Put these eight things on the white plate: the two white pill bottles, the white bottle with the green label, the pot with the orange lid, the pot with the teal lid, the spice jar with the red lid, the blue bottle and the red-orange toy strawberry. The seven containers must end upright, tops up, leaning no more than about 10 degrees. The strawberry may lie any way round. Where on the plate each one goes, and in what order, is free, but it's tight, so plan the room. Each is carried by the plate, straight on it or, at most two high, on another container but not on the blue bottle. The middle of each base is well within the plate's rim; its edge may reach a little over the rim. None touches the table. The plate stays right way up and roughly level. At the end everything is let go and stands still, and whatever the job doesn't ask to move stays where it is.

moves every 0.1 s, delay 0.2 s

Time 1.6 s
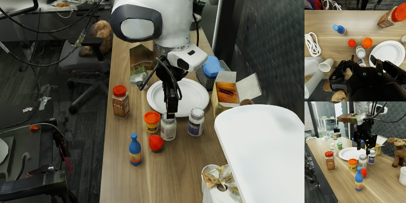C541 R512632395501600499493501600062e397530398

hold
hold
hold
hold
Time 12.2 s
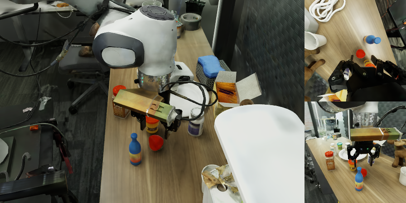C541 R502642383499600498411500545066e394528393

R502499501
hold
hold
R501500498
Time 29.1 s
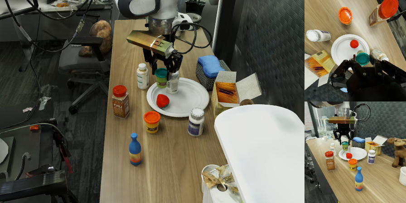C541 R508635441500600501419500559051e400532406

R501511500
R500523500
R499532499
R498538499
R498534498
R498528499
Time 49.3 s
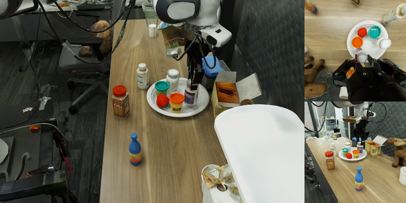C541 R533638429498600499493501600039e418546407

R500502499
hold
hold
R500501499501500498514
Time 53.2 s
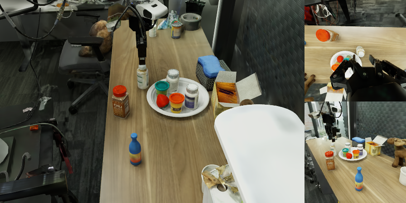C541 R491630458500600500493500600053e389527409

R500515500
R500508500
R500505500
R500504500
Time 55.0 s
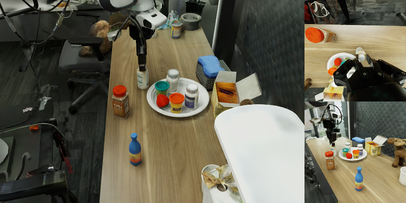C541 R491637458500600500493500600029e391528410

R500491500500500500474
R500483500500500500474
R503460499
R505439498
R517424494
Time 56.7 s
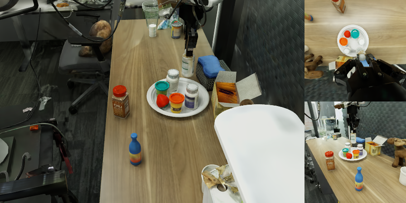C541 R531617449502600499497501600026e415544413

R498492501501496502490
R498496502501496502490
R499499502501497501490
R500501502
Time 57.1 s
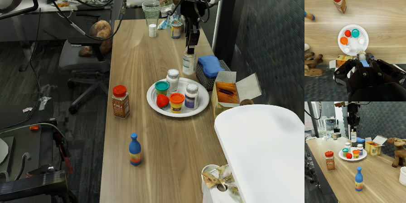C541 R531614449501600499495501600026e416545413

R500502503
R499501502
R499500502
hold
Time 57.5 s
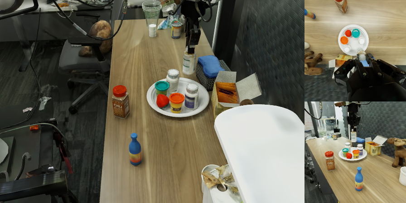C541 R531614449501600499492501600026e416546413

hold
hold
hold
hold
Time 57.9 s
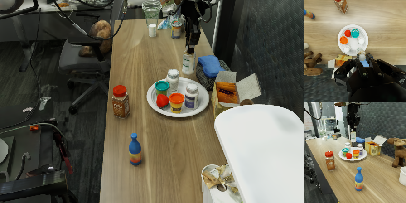C541 R531614449500600500492500600026e416546413

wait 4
R499512500
R499525500
R499539500
R500548500
R501549500
R501547500
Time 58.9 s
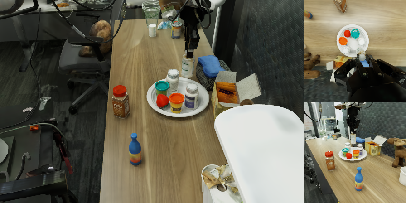C541 R531620449500600500492500600026e417546413

R501537500
R500529500
R501517499
R501510499
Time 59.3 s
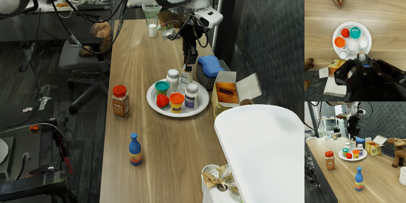C541 R530633450499600500492500600026e418548413

R501505499
R501504499
R501504500
R501504500
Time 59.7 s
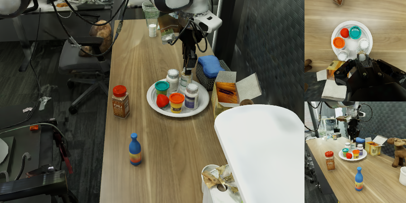C541 R530635450499600500492500600026e418548413

R500503499
hold
hold
R499499499
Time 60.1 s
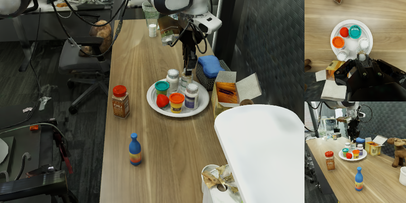C541 R531637450500600501492499600026e418548413

R499499499
R499499499
R499499499
R499499499
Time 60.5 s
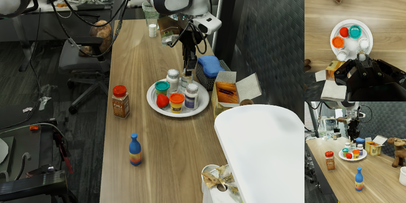C541 R531637450500600501492499600026e418548413

R500499499
hold
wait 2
R500499499499501500540
R500499499499501500540
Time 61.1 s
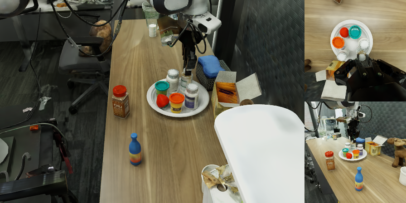C541 R531636450500600501492499600026e418547413

R496494497499501500539
R491490495499500501531
R471488485499498501522
R452487475499497501514
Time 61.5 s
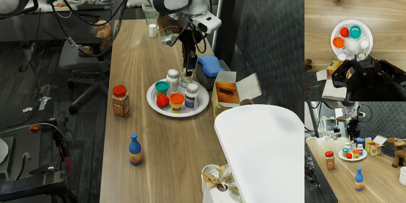C541 R531635449501600501493500600047e417546413

R431488465500494501506
R418488458500491500500
R409489454501490500500
R404490454501489500500
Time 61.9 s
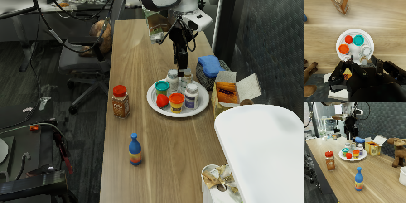C541 R520632443500600499491501600066e408538410

R403490456502489500500
R405490458502489499500
R417491465503491499500
R430492471503493498500
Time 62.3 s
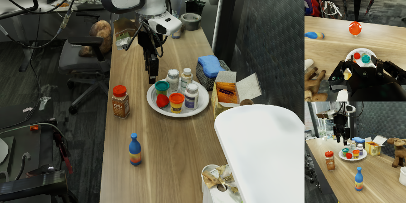C541 R495629429499600497483503599066e386526403

R455494484504495498500
R476496494504496498500
R492497501504497499500
R501498503503497499500
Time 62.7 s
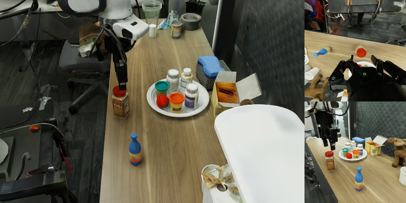C541 R475627420499600497479503598066e366521399

R505498504503497499500
R506498503502498500500
R504499502
R504499502
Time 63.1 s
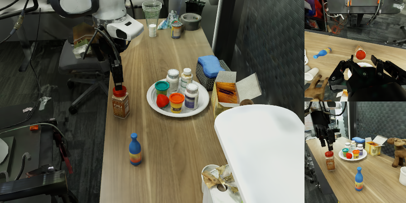C541 R473627420500600499477501597066e363520398

R504499502
R503499502
R503500502
R502501501
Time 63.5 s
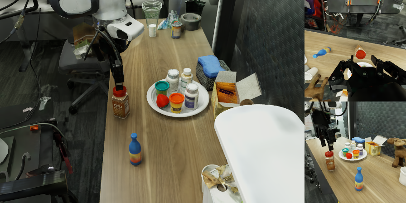C541 R474626420500600500476500597066e363520398

hold
hold
hold
hold
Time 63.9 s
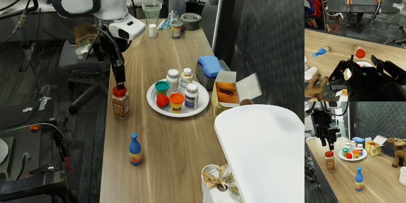C541 R475627421500600500476500597066e364520398

R498499500
R498499500
R498499500
R498499500
R498499500
R498499500
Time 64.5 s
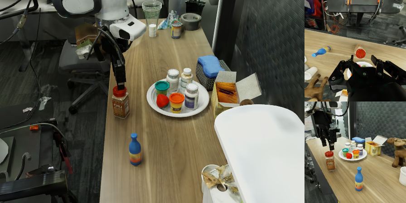C541 R475627421500600500476500597066e364520399

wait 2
R499511499
R498523498
R498529498
R500533498
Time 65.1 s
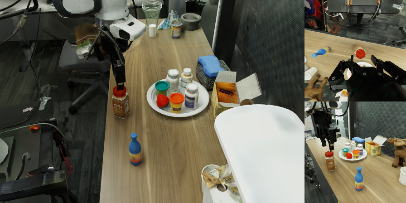C541 R474627421499600500476500597066e365520399

R502525498
R503516499
R504509499
R504505499500500497500
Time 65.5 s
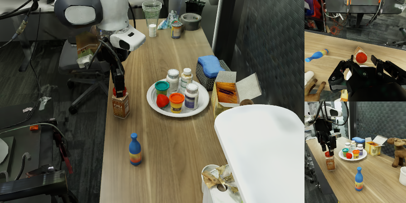C541 R473634420498600500476500597066e367521399

R503505499500500497500
R503505499
R502505499
R501503499
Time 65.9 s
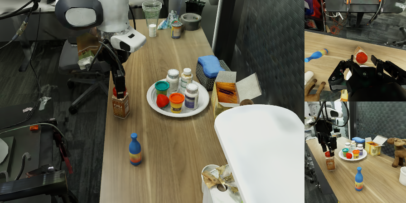C541 R474635420499600500476500597066e368521399

R500502499
hold
hold
hold
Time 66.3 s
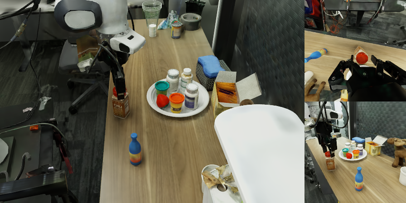C541 R474636420500600500476500597066e368521399

hold
R500499499500500500460
R500499499500500500460
R500499499500500500460
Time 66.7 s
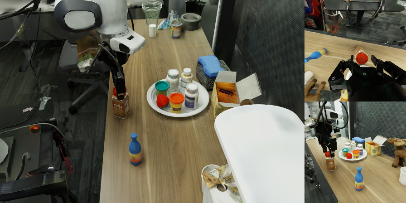C541 R474636420500600500476500597064e368521399

R500499499500500500460
R500492499500500500460
R500484499500500500460
R510467503500502500460
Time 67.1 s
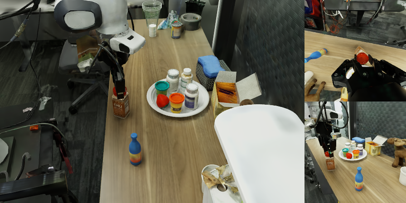C541 R474636420500600500476500597043e368521399

R520450507500503500460
R540445515500506501490
R557448523500508501490
R571462530499510502490
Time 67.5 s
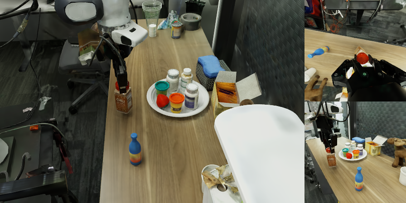C541 R478629421502600500478500597043e368521399

R581476535499511504490
R587487538499510505490
R591492539499510505490
R582495535499508505490
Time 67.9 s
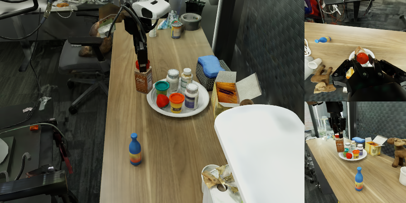C541 R496615427504600501487500599043e378523401

R571495531499506504490
R547497522499504504490
R527497515499502503490
R512497510499501503490
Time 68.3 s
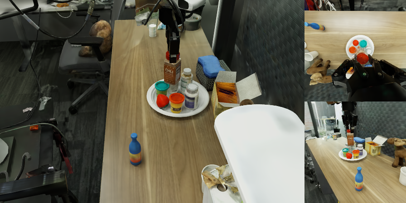C541 R517613435503600500495500600043e399531405

R504497508499501503490
R500497507
R499498507
R500499506
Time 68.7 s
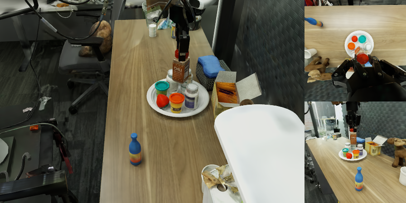C541 R522612437502600500497500600043e405535407

R501501504
hold
hold
hold
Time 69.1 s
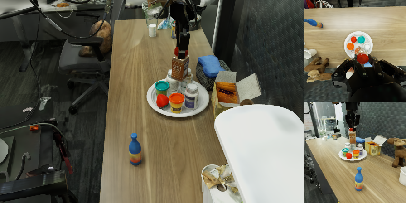C541 R522612439500600500497500600043e407536408

hold
R498499499
R498499499
R498499499
R498499499
R498499499
R498499499
R498512499
R498526499
R498540499
R500550499
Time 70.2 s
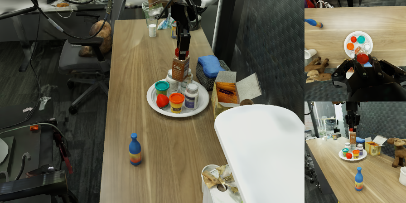C541 R522613439499600499497501600043e407537408

R501552500
R502549499
R503539499
R503530499
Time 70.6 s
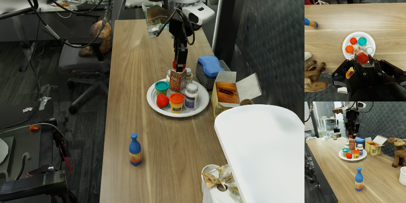C541 R521626439498600499497501600043e408538408

R504518499
R504510499
R504506499
R504504499
